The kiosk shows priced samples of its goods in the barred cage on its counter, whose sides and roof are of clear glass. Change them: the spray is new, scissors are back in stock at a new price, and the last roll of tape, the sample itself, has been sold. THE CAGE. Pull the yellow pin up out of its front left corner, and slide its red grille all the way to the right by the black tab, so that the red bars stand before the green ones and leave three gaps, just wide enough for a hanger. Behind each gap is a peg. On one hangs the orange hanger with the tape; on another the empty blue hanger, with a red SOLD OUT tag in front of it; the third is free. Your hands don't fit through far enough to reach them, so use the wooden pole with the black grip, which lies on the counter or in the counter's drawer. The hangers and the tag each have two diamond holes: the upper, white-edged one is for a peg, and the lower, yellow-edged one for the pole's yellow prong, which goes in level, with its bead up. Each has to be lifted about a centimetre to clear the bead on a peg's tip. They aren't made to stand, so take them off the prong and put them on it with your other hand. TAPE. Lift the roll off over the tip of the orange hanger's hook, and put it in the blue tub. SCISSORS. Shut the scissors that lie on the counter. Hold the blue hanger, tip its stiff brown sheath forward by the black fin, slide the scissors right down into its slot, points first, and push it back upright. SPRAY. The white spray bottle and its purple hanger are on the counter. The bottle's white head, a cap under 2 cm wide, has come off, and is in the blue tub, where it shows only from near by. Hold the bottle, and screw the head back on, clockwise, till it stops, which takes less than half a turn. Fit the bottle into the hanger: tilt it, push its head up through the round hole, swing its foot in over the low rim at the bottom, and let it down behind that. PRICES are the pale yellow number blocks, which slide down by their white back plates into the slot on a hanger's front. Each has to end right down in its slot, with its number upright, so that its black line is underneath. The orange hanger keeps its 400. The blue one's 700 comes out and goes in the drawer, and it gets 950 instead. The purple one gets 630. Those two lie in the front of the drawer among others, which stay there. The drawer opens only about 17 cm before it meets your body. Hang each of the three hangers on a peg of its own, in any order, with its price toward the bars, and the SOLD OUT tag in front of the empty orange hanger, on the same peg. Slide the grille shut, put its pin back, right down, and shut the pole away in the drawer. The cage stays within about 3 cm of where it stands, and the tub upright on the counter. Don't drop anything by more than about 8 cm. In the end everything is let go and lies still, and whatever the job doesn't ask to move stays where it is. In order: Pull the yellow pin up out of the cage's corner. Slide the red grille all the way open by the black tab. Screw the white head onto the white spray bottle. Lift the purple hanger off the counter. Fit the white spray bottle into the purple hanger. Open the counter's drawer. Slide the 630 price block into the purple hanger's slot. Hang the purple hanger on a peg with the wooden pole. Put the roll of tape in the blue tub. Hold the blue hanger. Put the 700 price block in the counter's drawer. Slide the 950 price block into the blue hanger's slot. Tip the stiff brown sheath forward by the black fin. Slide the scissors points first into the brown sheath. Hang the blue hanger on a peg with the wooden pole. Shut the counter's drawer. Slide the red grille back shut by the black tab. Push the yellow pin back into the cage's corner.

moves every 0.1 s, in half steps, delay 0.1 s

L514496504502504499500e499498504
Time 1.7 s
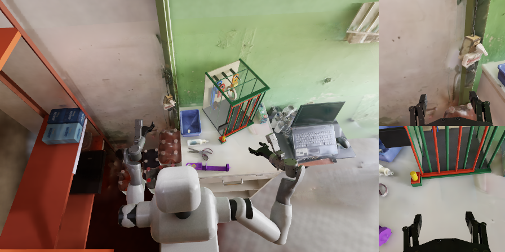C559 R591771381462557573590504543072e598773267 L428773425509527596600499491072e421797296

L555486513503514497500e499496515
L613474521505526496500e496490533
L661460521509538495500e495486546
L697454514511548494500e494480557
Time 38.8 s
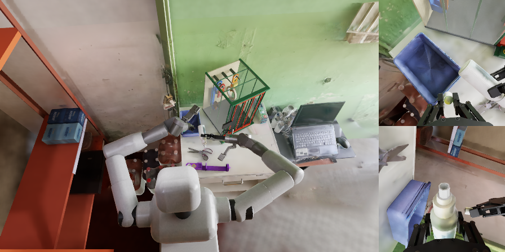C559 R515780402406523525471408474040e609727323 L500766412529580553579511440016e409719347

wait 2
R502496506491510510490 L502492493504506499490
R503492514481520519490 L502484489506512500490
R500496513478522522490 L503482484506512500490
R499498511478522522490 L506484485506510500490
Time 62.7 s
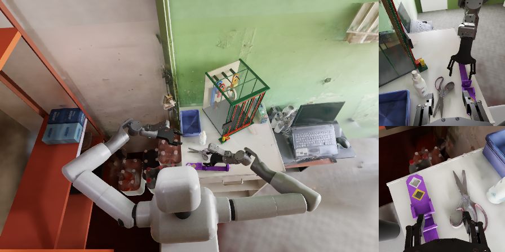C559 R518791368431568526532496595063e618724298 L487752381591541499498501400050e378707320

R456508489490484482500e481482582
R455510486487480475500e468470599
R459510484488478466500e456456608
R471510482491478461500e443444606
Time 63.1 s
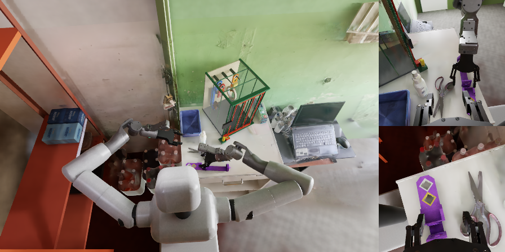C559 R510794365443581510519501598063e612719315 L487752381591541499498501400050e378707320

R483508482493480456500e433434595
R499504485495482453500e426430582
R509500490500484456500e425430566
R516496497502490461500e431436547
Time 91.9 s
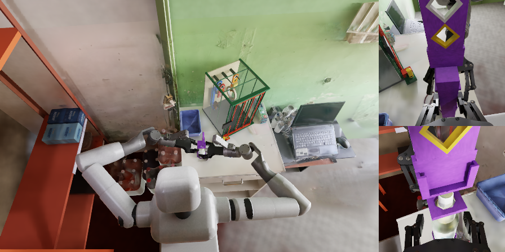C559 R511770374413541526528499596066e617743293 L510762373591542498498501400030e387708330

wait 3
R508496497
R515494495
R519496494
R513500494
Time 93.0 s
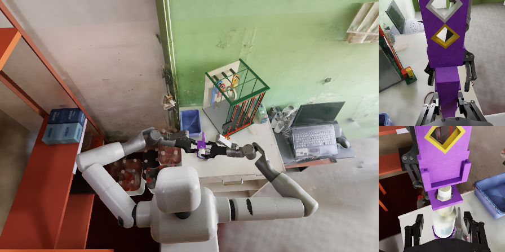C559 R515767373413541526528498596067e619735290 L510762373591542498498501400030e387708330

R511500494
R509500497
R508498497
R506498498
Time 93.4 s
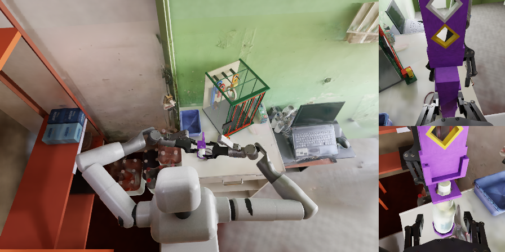C559 R517767372413541526528498596067e619736288 L510762373591542498498501400030e387708330

R506498498
R508498497
R508498497
R508498497
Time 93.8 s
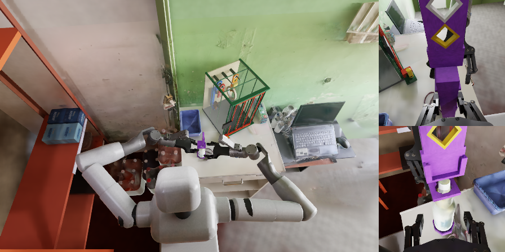C559 R519766372413541526528498596067e618739287 L510762373591542498498501400030e387708330

R508498497
R508498497
R508498497
R508498497
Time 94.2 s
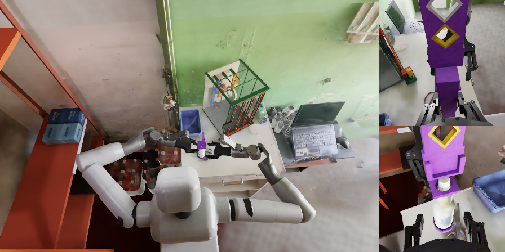C559 R520765372413541526528498596067e618741285 L510762373591542498498501400030e387708330

R504500499
hold
hold
hold
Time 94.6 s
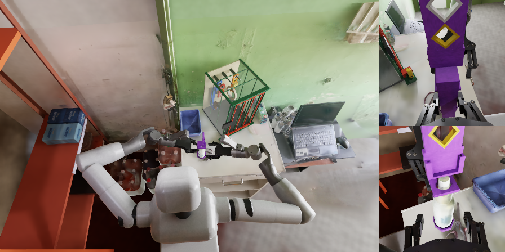C559 R521765371413541526528499596067e617743284 L510762373591542498498501400030e387708330

R504504499503500501500e499502496
R510508499510498503500e495516485
R521518495518496504500e488536466
R539532489526498502500e481548443
R556552477530498496500e473550420
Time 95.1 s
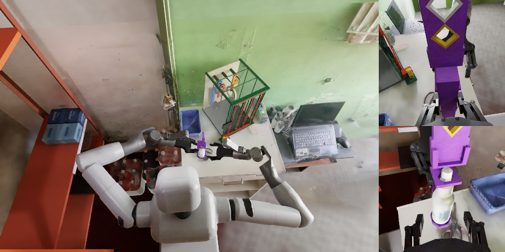C559 R525769370412537529526485596067e615748277 L510762373591542498498501400030e387708330

R574576458530498488500e464544400
R591600438526500478500e455530386
R605620416519500468500e446512379
R614630394510498461500e443494382
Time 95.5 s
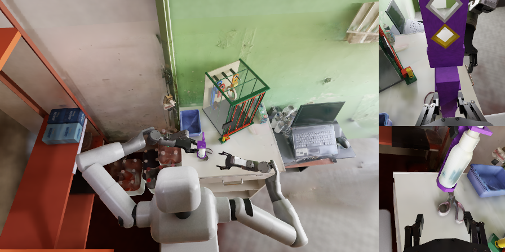C559 R540785361416542534519463591067e608754260 L510762373591542498498501400030e387708330

R614622381500496458500e443480395
R604604378493496460500e447472412
R583576396491496467500e457472434
R551546432493498479500e474480460
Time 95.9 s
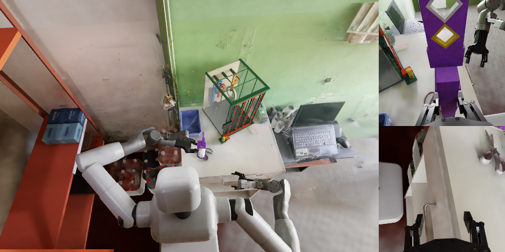C559 R561808337430564532503459591067e598751241 L510762373591542498498501400030e387708330

R520516472497500492500e489490485
R504502492
hold
hold
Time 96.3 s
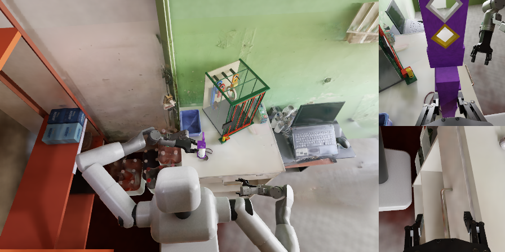C559 R566812331434569530501461592067e594750236 L510762373591542498498501400030e387708330

hold
R524520509506498494500e493522504
R565560518516496484500e472566512
R568572519518496483500e465580516
R530536515509500495500e479546511
R505506509
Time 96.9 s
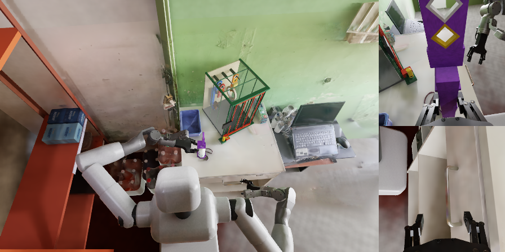C559 R576822333440573534494454589067e591759238 L510762373591542498498501400030e387708330

R499498504
hold
hold
R499500503502500499460
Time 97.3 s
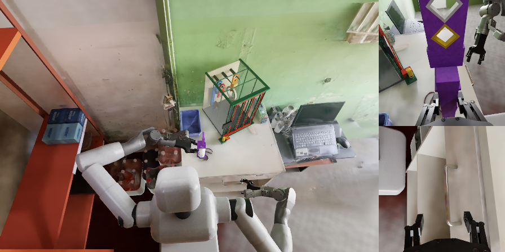C559 R576823334440572534494453588067e590760239 L510762373591542498498501400030e387708330

R501500502502500499460
R500500500500500500470
R500500500500500500489
hold
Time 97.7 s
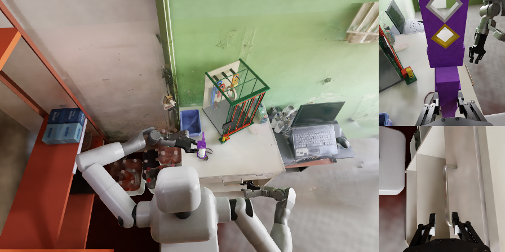C559 R576822334440572534494453588026e590761239 L510762373591542498498501400030e387708330

hold
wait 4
R494506506
R489512512
R484514516e525480511
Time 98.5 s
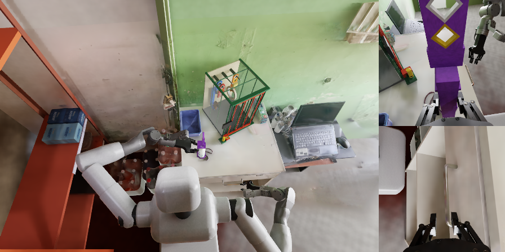C559 R576823334440573534494453588025e590761239 L510762373591542498498501400030e387708330

R486514515e533468510
R492512501
R494512502
R492512507
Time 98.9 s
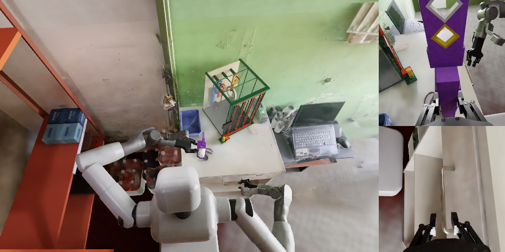C559 R574825337440572535494453588025e594758241 L510762373591542498498501400030e387708330

R491510510e518486509
R492508509e520482510
R494512500
R492512503
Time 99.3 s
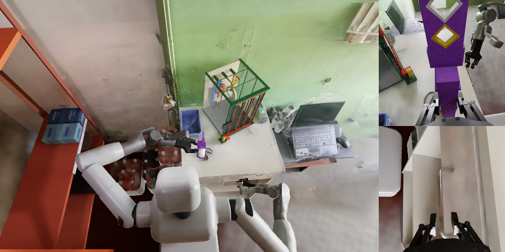C559 R572827339440572535494452588025e597757242 L510762373591542498498501400030e387708330

R493508504
R494508506
R495508504
R495506504
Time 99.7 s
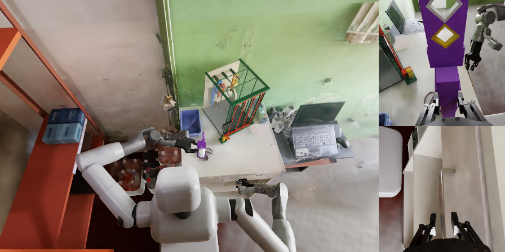C559 R571829340440572535494453588025e597758243 L510762373591542498498501400030e387708330

R495506504
R495506504
R497506503
R497506503
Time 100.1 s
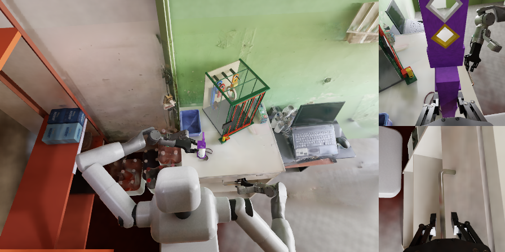C559 R570830341440572534494453588025e597758244 L510762373591542498498501400030e387708330

R495506504
R495506504
R495508504
R495508504
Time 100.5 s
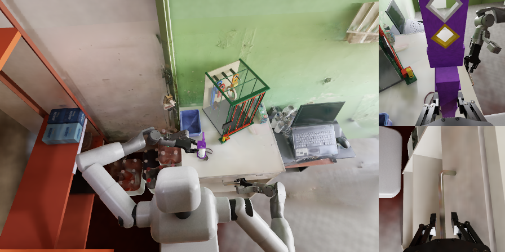C559 R569832341440572534494453588025e596759244 L510762373591542498498501400030e387708330

R495506504
R496504501500502500476
R500502500500502500476
R498498501501500502487
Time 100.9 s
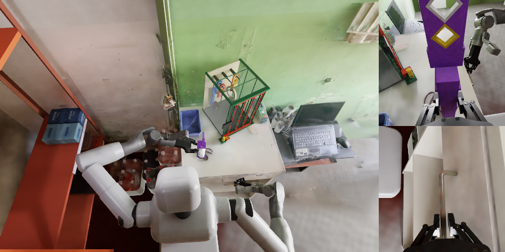C559 R568833341440573534494453588013e596760245 L510762373591542498498501400030e387708330

R499498503501500502489
R499498503500500500489
R499498503500500500489
hold
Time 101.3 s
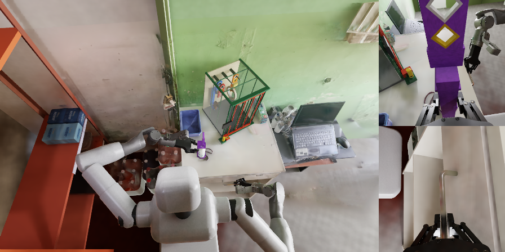C559 R568833341440573534494453588012e596760244 L510762373591542498498501400030e387708330

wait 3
R499498498
R499498496
R500498494
R500498494
R500498494
R500498494
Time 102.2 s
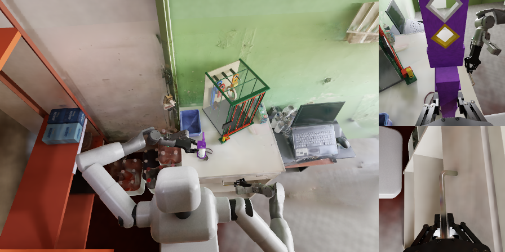C559 R568833340440573534494454588012e596760244 L510762373591542498498501400030e387708330

R499500492
R499500492
R499500492
R499500492
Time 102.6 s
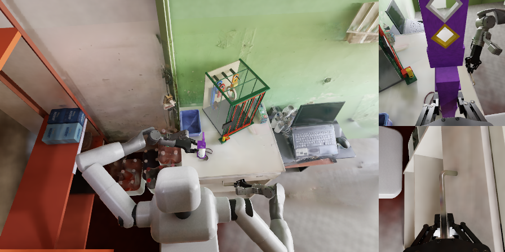C559 R568833339440572535494453588012e595759243 L510762373591542498498501400030e387708330

R499500492
R499500492
R501500489
R501500489
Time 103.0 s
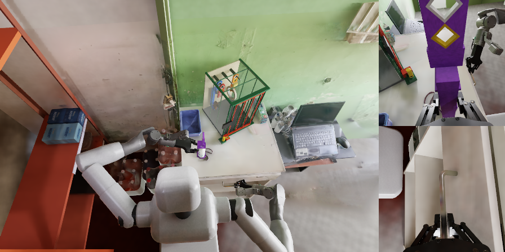C559 R568833339440572535494453588012e595759242 L510762373591542498498501400030e387708330

R499500485
R501500483
R500500481
R500500481
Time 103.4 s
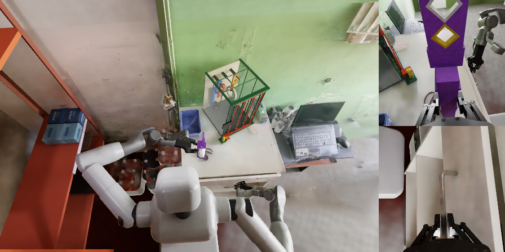C559 R568833336440572535494453588012e594758240 L510762373591542498498501400030e387708330

R501500477
R500500470
R501500466
R501500466
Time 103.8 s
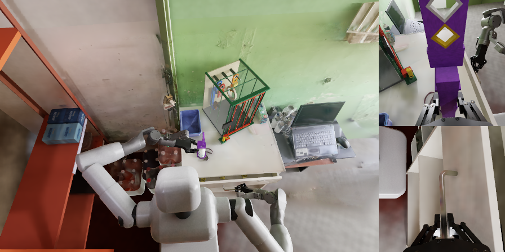C559 R569833332440572535494453588012e592757237 L510762373591542498498501400030e387708330

R502500468
R501500477
R501500477
R501500472
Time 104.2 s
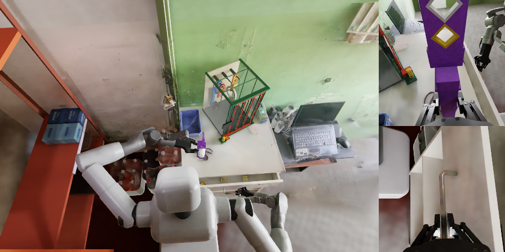C559 R569833327440572535494453588012e589754233 L510762373591542498498501400030e387708330

R501500466
R503500465
R502500468
R502500468
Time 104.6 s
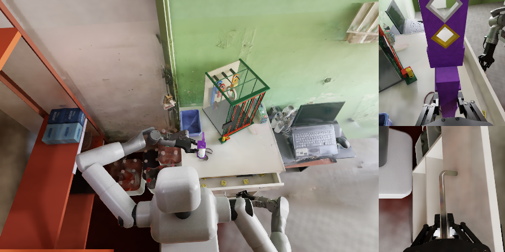C559 R569833321440572535494453588012e586752231 L510762373591542498498501400030e387708330

R502500468
R503500465
R503500465
R502500468
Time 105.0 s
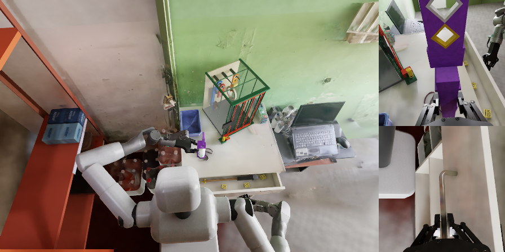C559 R570833315440572535494453588012e583750227 L510762373591542498498501400030e387708330

R502500468
R502500468
R502500470
R502500474
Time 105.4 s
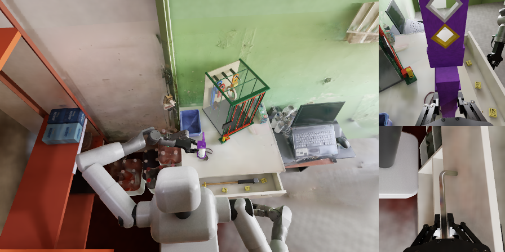C559 R570833310440572535494453588012e580748225 L510762373591542498498501400030e387708330

R502500476
R502500476
R501500478
R502500480
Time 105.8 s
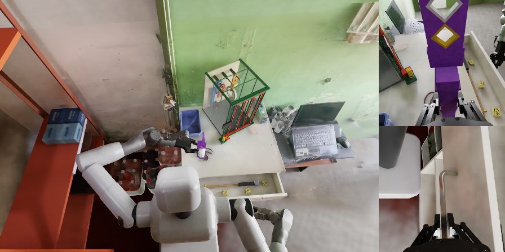C559 R570833306440572535494453588012e577747223 L510762373591542498498501400030e387708330

R501500483
R501500483e485504494
R501500485e486504496
R502500487
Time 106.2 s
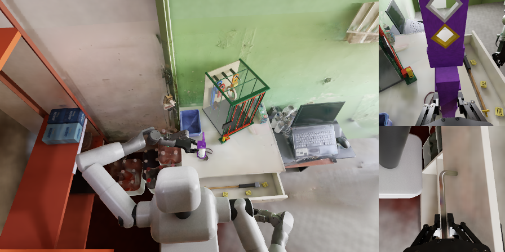C559 R571833303440572535494453588012e575747222 L510762373591542498498501400030e387708330

R501502489
R502502487
R502500487
R501500485
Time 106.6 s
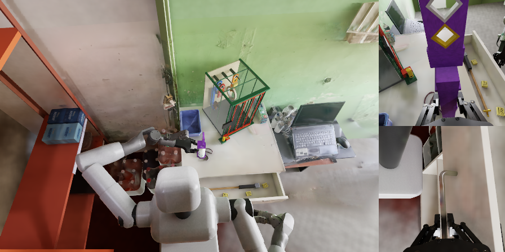C559 R571833302440572535494453588012e574747221 L510762373591542498498501400030e387708330

R501502485
R501502485
R501500485
R501500483
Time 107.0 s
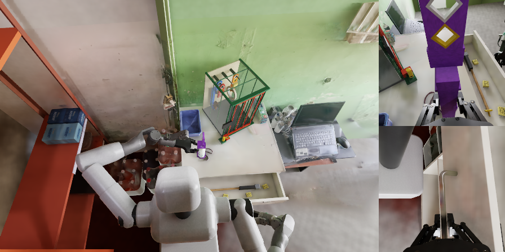C559 R571833300440572535494453588012e573747221 L510762373591542498498501400030e387708330

R501502485
R501502489
R501502491
R501502491
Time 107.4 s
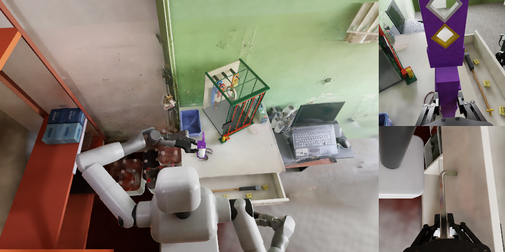C559 R571833299440572535494453588012e572746220 L510762373591542498498501400030e387708330

R502502493
R500500494
R500500494
R500502494
hold
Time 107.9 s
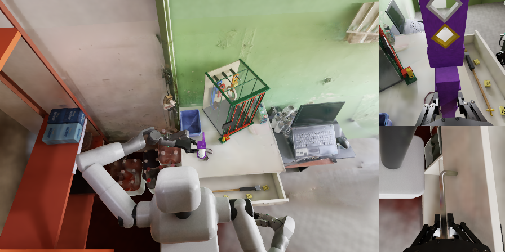C559 R571833298440572535494453588012e572746220 L510762373591542498498501400030e387708330

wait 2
R500500500
R501498502
R501498502500500500514
R501498502501500502511
R501500502501500502509
hold
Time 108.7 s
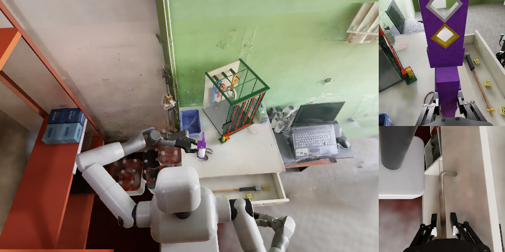C559 R571832298440572535495453588022e572746220 L510762373591542498498501400030e387708330

hold
hold
R508490497
R515482493
R520480489
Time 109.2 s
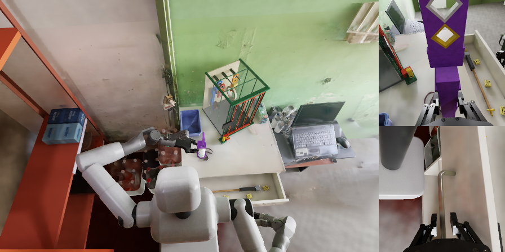C559 R572831298439571535495453588022e573745220 L510762373591542498498501400030e387708330

R518480490499500498518
R518478490499500498518
R516474492500500500512
R513482494
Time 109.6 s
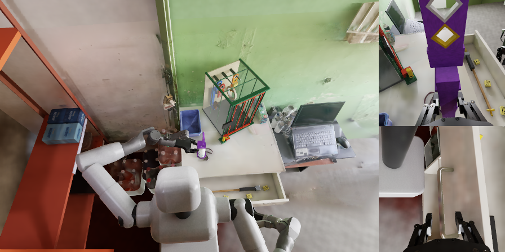C559 R575827297440572535495453588039e574740220 L510762373591542498498501400030e387708330

R511482496e497498499
R511474501e495498497
R512472504
R511472502
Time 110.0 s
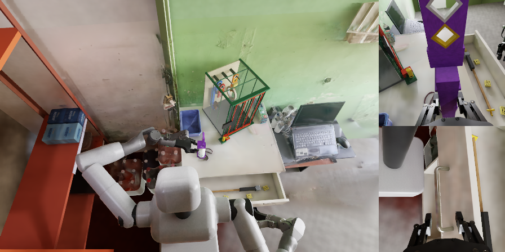C559 R577821297440571535495452588040e575738220 L510762373591542498498501400030e387708330

R511474501
R511474501e499494498
R509478501e495502497
R512482511501500497511
